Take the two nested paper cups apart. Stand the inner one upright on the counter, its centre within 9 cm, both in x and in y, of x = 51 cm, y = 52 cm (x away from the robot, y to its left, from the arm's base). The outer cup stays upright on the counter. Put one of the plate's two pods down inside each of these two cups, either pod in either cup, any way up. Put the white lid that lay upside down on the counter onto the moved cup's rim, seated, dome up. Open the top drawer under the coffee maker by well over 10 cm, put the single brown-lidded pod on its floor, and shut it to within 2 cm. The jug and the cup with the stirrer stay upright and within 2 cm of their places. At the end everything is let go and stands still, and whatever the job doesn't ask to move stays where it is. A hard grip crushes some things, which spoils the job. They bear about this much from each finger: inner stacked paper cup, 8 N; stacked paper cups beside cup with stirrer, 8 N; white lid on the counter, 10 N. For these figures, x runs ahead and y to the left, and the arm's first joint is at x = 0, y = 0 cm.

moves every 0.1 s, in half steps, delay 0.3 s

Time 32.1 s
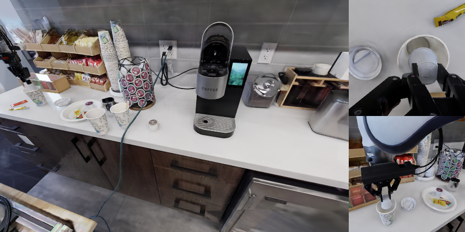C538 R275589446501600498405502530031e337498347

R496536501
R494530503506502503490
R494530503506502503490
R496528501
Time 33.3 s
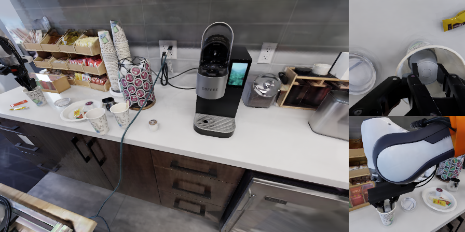C538 R276603446501600498404502528031e337502349

R494506503
R494506503
R496506501
R499506499
hold
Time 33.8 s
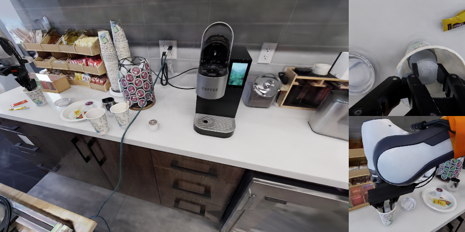C538 R275604446501600499404501528031e337502350

hold
hold
R501496499
R501496499
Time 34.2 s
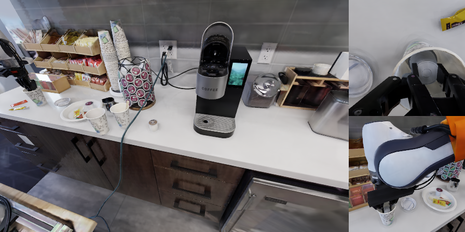C538 R275605446500600500404500530031e337502350

R501496499
R501496499
R501496499
R501496499
R501496499499500499514
R501496499499500499507
R501498499499500499507
hold
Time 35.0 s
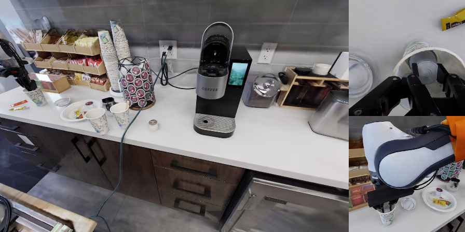C538 R275605446500600500405500530031e337502349

hold
hold
hold
hold
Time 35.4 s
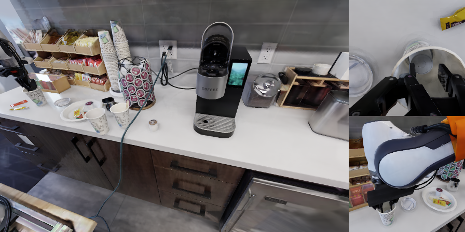C538 R275605446500600500405500530037e337502349

hold
hold
hold
R499456501
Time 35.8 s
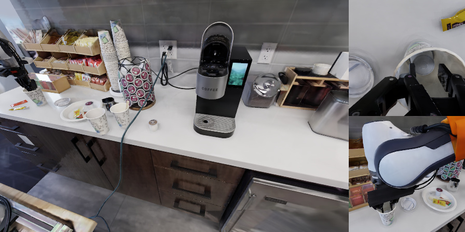C538 R275605446500600499405501530037e337502349

R500412503
R507376499
R512358495
R536398483
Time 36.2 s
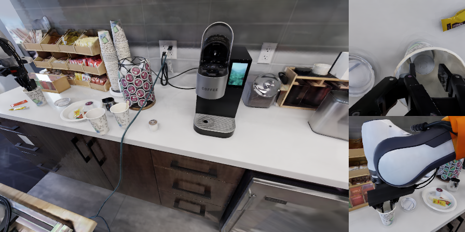C538 R275603446501600499405501530037e337501349

R560446474496500507500
R579488467496498507500
R592514461494496508500
R591520459497496508500
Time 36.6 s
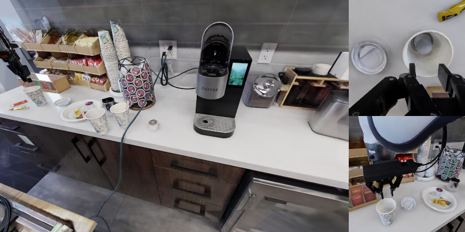C538 R279583447504600502405503531037e338493345

R586516458498496510500
R582512456498496510500
R581510455500496508500
R581508458501494510500
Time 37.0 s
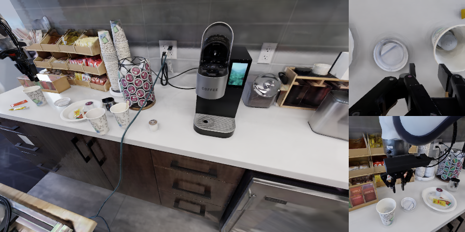C538 R293583445505600500405504532037e345487341

R581510458501494510500
R584510458501496510500
R582510459501496510500
R583508460503496509500
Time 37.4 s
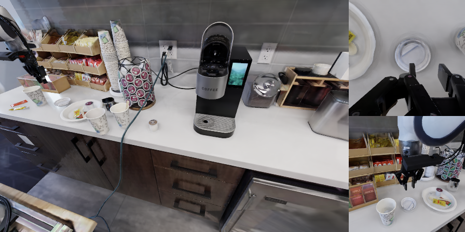C538 R307585441504600499405504532037e351481337

R583508463503496509500
R582508465503496509500
R582508465503496509500
R582508465504496507500
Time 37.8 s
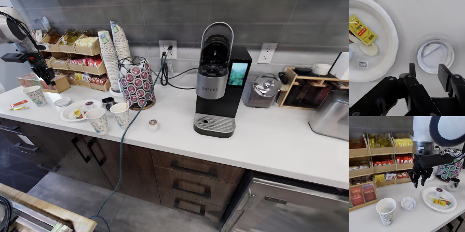C538 R323586436504600498405504532037e356475331

R580508466504496507500
R580510466504496507500
R580512469504496507500
R579512470505496509500
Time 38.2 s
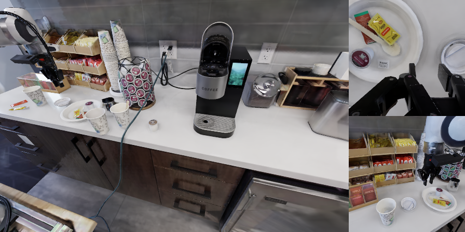C538 R338587432504600498405504531037e360472327

R577522477505496509500
R576530481505496509500
R568536485504498507500
R546530490504498507500
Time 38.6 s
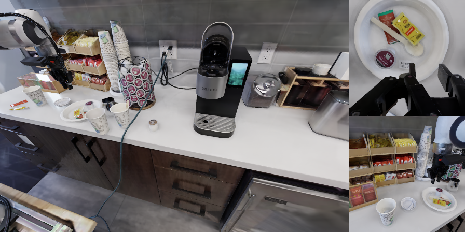C538 R350589429504600497405504531037e363470324

R530532497505496509500
R518534505505496509500
R515538508505496509500
R515538510505496509500
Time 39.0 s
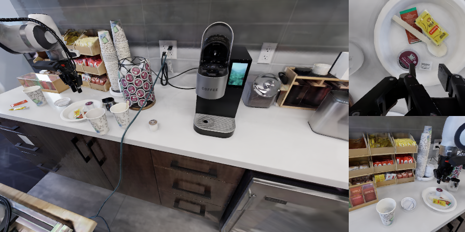C538 R362593426504600497405504532037e365470323

R512536510504496507500
R511532512505496506500
R507528513505496506500
R507526513505496506500
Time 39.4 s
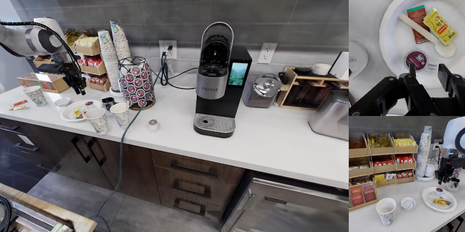C538 R366597426503600497405504532037e367471324

R509526513505496506500
R509526513505496506500
R507522513505496506500
R501518513505496506500
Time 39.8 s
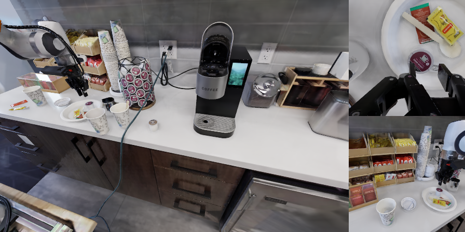C538 R368599426503600497405503532037e368472325

R498514513505496506500
R495512513505496506500
R495512513504494504500
R497512511504496504500
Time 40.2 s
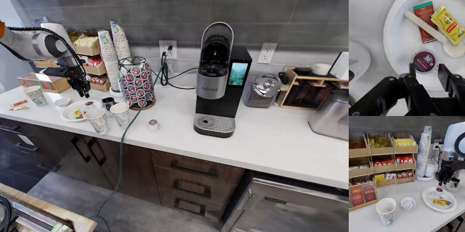C538 R369600426502600497405503532037e368472326

R495512510504496504500
R496508507
R496504504
R496500501
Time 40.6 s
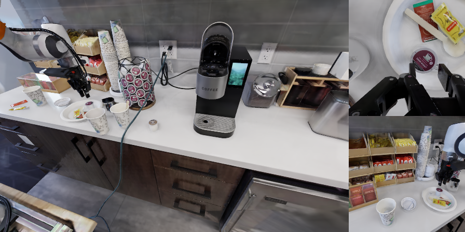C538 R369601427502600499405502531037e369473326

R494498500
R496498498
hold
hold
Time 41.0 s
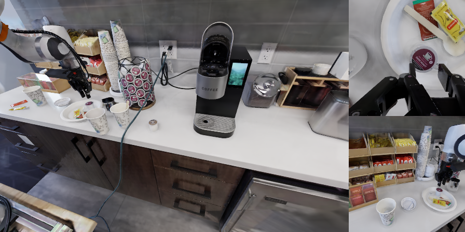C538 R369602428501600500405501530037e369473327

hold
hold
R501514499500500500524
R501530499500500500524
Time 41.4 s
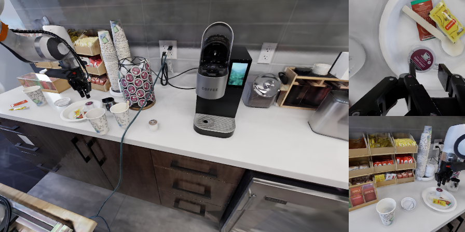C538 R368602428500600500405500530037e369473327

R501542499500500500522
R503548497500500500514
R504546499500500497505
R507532499
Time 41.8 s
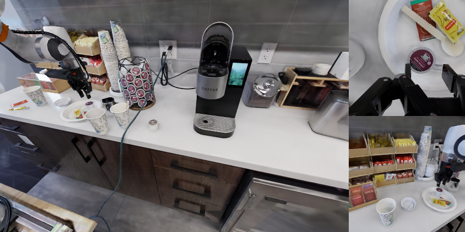C538 R368604428499600500405500530057e370474328

R508526500
R508522500
R508522500
R508524500
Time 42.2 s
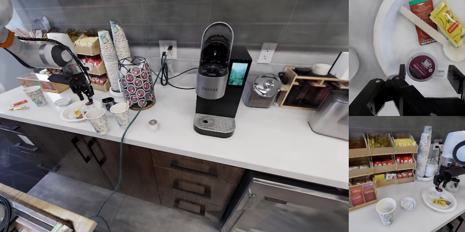C538 R368609427498600500405498530062e371476330

R508526500
R507524499500498494500
R506518500500500494500
R506512500499500493500
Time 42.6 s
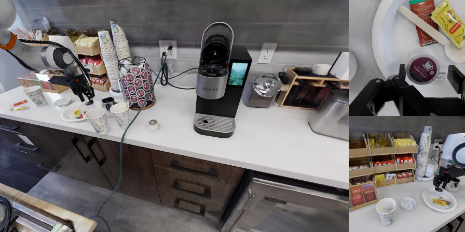C538 R368612427497600500405498530062e371477331

R508508500499498493500
R508506500499498493500
R507506502499498493500
R504504502
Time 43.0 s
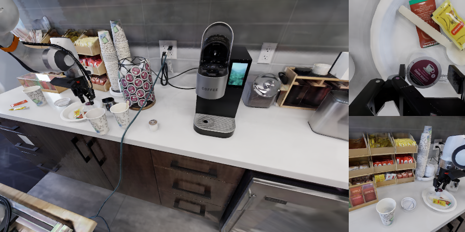C538 R368613427497600500405497530062e372478332

R503504503
hold
R503500503
R501500504
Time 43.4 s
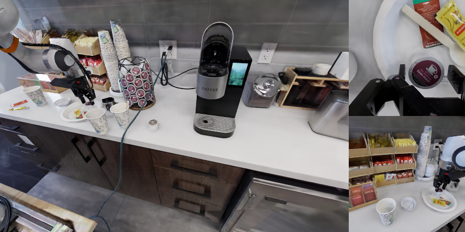C538 R368614427499600499404500529062e371478332

R501500504
hold
hold
hold
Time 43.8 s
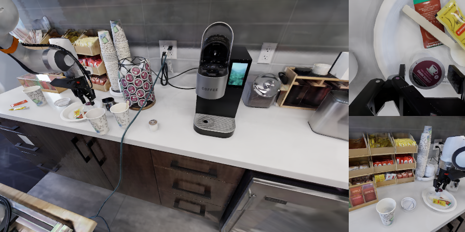C538 R369614427500600499404501530062e371478332

R499500499500500500480
R500498497500500500480
R500498497500500500482
R500498497500500500491
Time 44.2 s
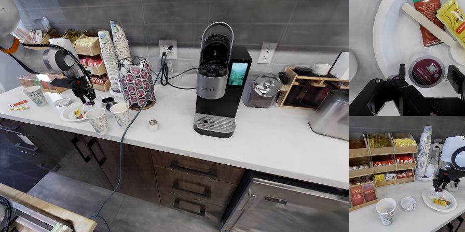C538 R369614427500600499405500530060e371478333

hold
R499500496
R499500496
R499500496
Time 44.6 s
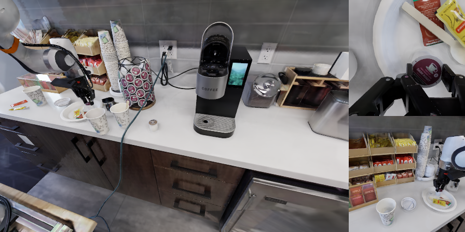C538 R369614428500600500405500530044e371477331

R499500496
R499500496
hold
R502452493
R502406490
R509364478
R514336468
R535344440
R553366413
R562408399
R560442397
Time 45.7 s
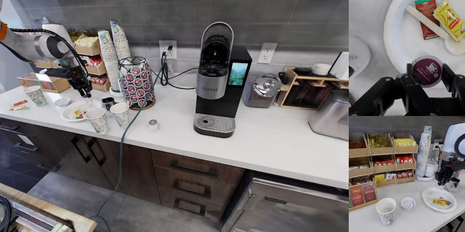C538 R371595426502600499405502531044e368471323

R556462401
R535476426
R536476431
R539476431503498506500
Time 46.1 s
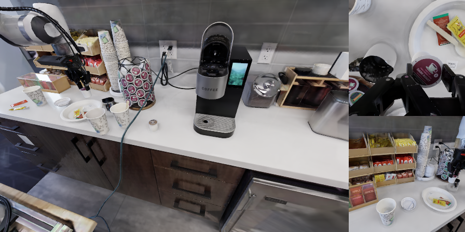C538 R381584416502600499405503531044e366464311

R549472424504498504500
R538474438504498504500
R540480435504498504500
R542486434504496504500
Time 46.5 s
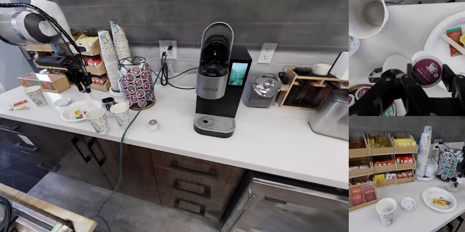C538 R389582404502600498405503531044e364460303

R546490429504496504500
R539490442504496504500
R533492450507498504500
R527496458507498504500
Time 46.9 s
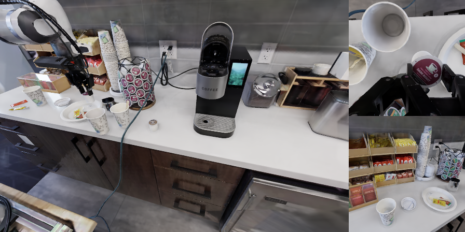C538 R395581396502600497405503531044e362459298

R525498466508496503500
R522498471508496503500
R518498478508498503500
R515496484508498503500
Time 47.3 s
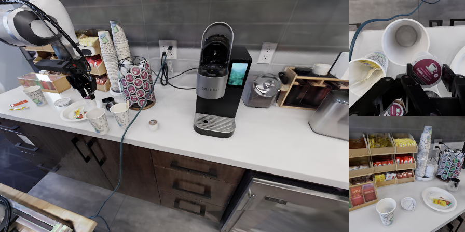C538 R401581388501600496405502531044e361458294

R513496488508498503500
R513494488508496503500
R515494489508496503500
R515494489510498502500
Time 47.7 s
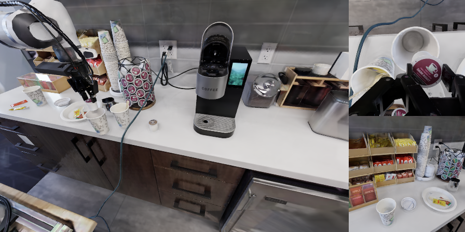C538 R404583384501600496405502531044e361458292

R510492493510498502500
R506492497510498502500
R501490501507498502500
R500490503507498502500
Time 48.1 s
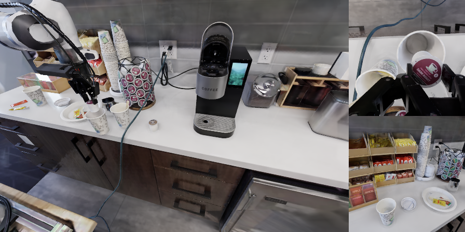C538 R406583382501600496405502531044e361458291

R501490504507498502500
R501490504507498502500
R500492503507498502500
R500494500
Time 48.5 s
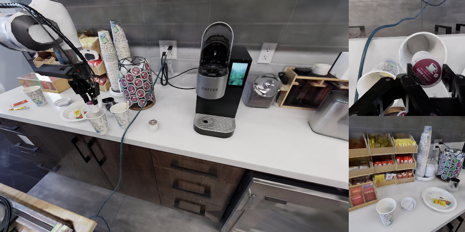C538 R407583381501600497405502531044e361458291

hold
hold
hold
hold
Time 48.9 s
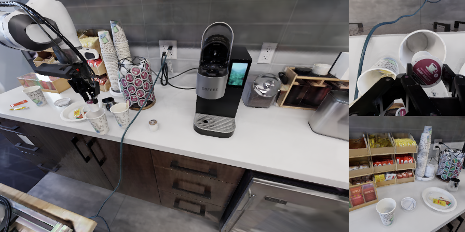C538 R407582381500600499405500530044e360457290

hold
hold
hold
R499528496
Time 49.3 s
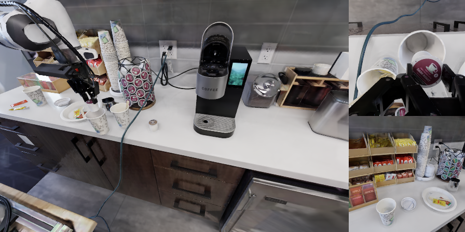C538 R406582381500600500405500530044e359457289

R495550491
R496556490
R496560493
R499556499
R501550501
R503538503
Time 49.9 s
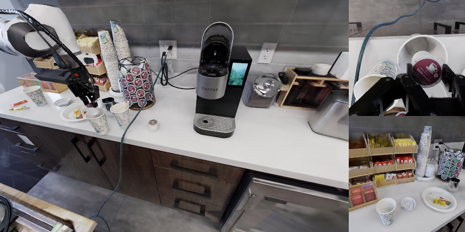C538 R406588380500600500405500530044e360458291

R504532504
R504528504
R504528504
R503530503
